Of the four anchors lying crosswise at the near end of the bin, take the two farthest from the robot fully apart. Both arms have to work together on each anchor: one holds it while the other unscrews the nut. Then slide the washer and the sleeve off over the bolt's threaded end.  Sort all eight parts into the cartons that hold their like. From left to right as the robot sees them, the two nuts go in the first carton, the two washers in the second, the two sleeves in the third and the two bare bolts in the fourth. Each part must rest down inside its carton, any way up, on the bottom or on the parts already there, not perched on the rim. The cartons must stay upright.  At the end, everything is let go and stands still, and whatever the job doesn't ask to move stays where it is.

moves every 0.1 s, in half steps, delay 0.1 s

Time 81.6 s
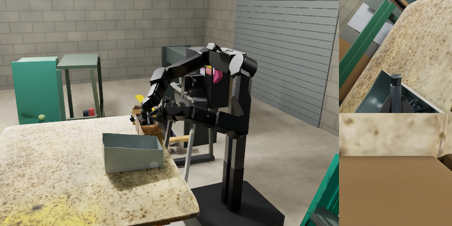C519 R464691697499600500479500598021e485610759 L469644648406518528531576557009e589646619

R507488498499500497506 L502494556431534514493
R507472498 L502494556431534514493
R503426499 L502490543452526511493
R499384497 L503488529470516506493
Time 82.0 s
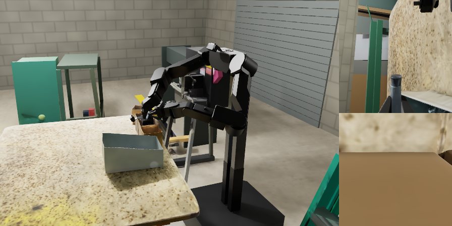C519 R466689697501600501479499598028e485608759 L469645658411526537531595507009e584638613

R488368492483500505507 L502492511486508504493
R491388495473506505507 L502490505
R506424494453510500505e494542602 L500490500
R519444483437510497500e511596612 L500490500
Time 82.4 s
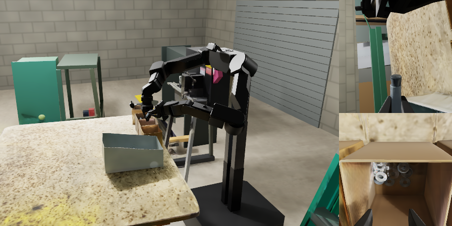C519 R465666693497599487481512597034e482602766 L469645661412528539529596497009e582635612

R533466484429514492500 L500490500
R533468486425514495500 L500492500
R531454479420514497500 L502494501
R528450482418516497500
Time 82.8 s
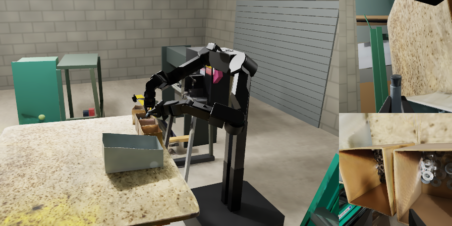C519 R468658687494581442490558581034e489625784 L469644660412528539529596496009e582634611

R524454485423516496500
R523460489427516496500
R518458479429516498500
R522456463427514496500
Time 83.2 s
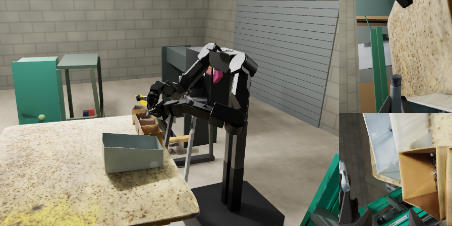C519 R471650683485539409497592540034e507649792 L469644660412528539529596496009e582634611

R514470454443508495500e582570448
R494490456460508494500e557546440
R483502469480508495500
R489510483498504495500
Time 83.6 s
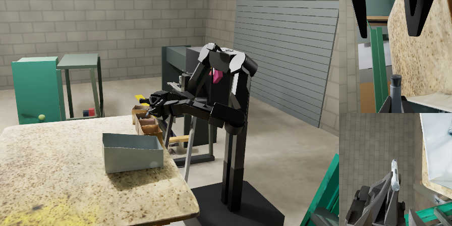C519 R474642674481501402498600502034e522662785 L469644660412528539529596496009e582634611

R492510499
R493502502
R495500502
R495498502
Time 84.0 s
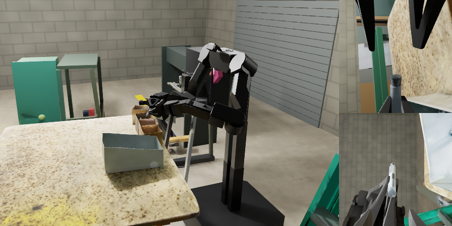C519 R473643672480501402500600501034e522663782 L469644660412528539529596496009e582634611

hold
R497500503
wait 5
R495500496
R494500492
R490500480
R488496468
R491490461
R494492462
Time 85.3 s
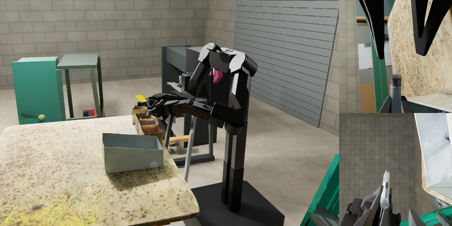C519 R470645670479503402501600503034e521662780 L469644660412528539529596496009e582634611

R497496471
R502498477
R506494483
R507492487
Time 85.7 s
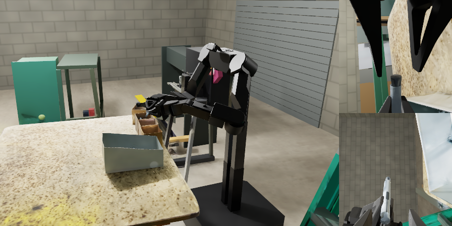C519 R469645667478503402501600502034e520661777 L469644660412528539529596496009e582634611

R507492487
R507492487
R507492487
R505492491
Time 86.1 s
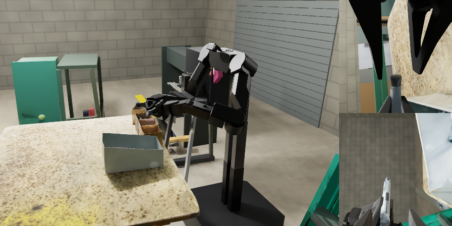C519 R469644666478502402501600502034e520661777 L469644660412528539529596496009e582634611

R503496497
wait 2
R505498498
R510498497
R510496497
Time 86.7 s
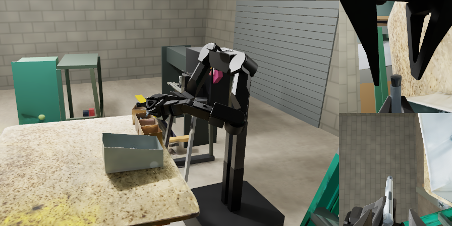C519 R470644665479502402500600502034e520661776 L469644660412528539529596496009e582634611

R507496498
R506496500
R506496500
R504496499497500501465
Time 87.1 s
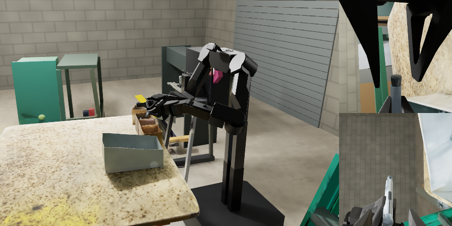C519 R470644665479502402500600502034e520661776 L469644660412528539529596496009e582634611

R504498499498500499465
R504502499499500497479
R502498501498500499491
R502498501498500499492
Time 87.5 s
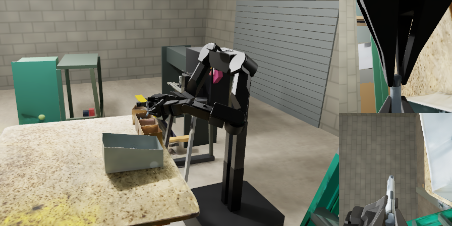C519 R470643665479502402500600502009e520661776 L469643660412528539529596496009e582634611

R502498501498500499492
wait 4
R503502503
R504502508
R505502523
R506500536 L499504497
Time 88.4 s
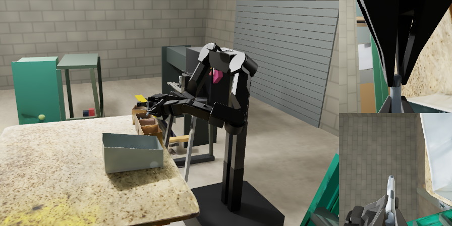C519 R470643666478501402500600501009e521662777 L469643661412528540529596496008e582634611

R512500562 L499504497
R514500579 L498504495
R515502590 L498504495
R512498591503500503491 L498504495
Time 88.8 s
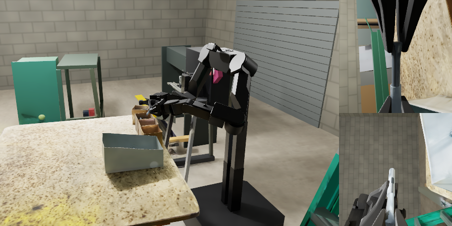C519 R473643675479500402501600500009e524663785 L470643662413528541528596496009e582634611

R501500606518506504491 L498502495
R485502620530512506492 L498504495
R466502632541516510491e488466600
R461502635548518508492e479454595
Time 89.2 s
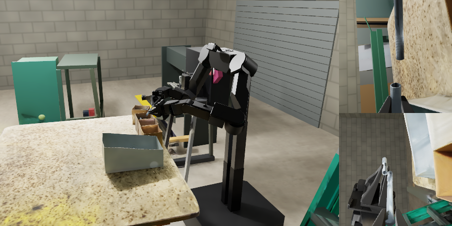C519 R474645697475519405502598519009e525660802 L470644662413528540529596496009e581634611

R459490634549520511492 L496506518500496489493
R458488638553520512492 L494510536500492481493
R445478644553522517492 L486502586502490469493
R446478640554520515492 L482506623505488457493
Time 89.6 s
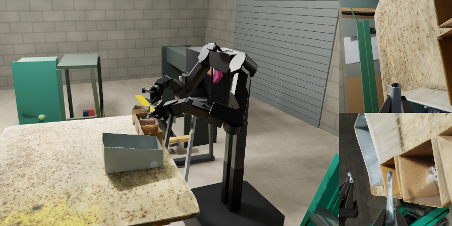C519 R469648720464547419505587549009e521651817 L469649661415542531543590498009e577635614

R453486640557520514492 L475494655505488455493
R453488638557518512492 L472500651505484451493
R457496635543514509492 L467512643505480444493
R453500634531512509492e521426579 L469526635504478440493e386516661
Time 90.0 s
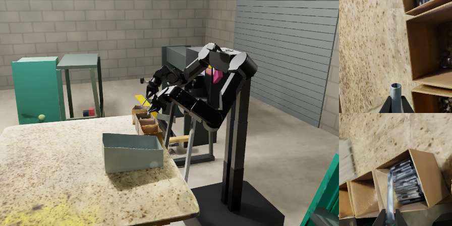C519 R461648745453570446508564576009e515634832 L467652688433571521573568506008e555642634

R460528626520510505492 L471532625505478444493e403486631
R466558613509508499492 L477538625506480447493
R476586587506510494492 L480550612496488456493
R476594562508512496492 L482560617500492464493e440454581
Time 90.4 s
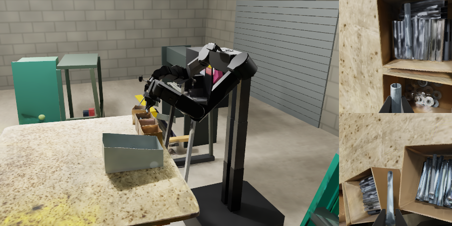C519 R456656764450573453507557582009e522627844 L462659714464592515592533523008e536641661

R486580533505506498492 L488574593498496476493e457460550
R490568522503506497492 L488582551494500487493
R490542516 L493580514494498494493
R493526514 L499570502496500494493
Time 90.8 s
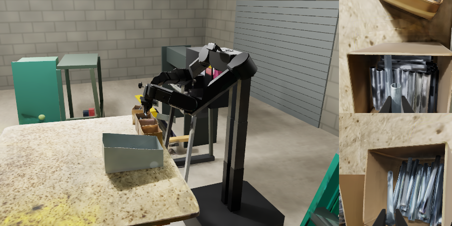C519 R455666767449573455509557582009e527630846 L459671727473595515594523526008e529636670

R492512516 L502542507e489484494
R493510514 L506528508e488480492
R493508514 L501508498495502502493
R491508514 L493498485
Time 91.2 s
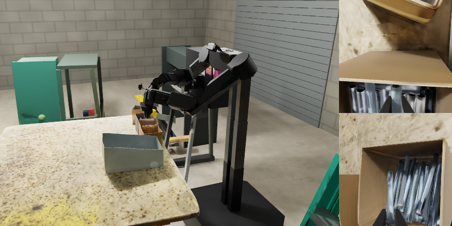C519 R455668767449573455509557582009e527631845 L460679730475596515595521525008e528634671

R491508514504502499514 L496498488497500501514
R491508514504502499512 L498496495497502501511
R494502511502502501510e503504499 L497494497499502502509
R493498508e503504499 L496494499
